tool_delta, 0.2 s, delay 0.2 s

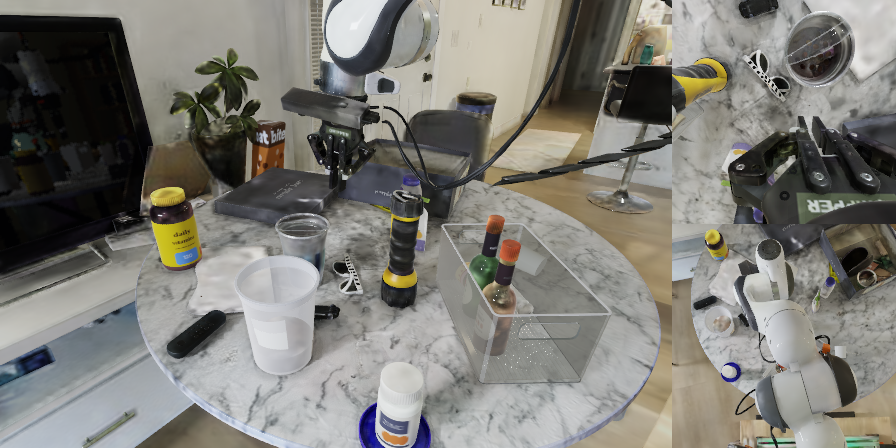R 3 262 687, -7 100 6, -85 -9 52, 14. Camera 444, 0 45 89, 100 0 0

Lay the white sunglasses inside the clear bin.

R490484525498503545540
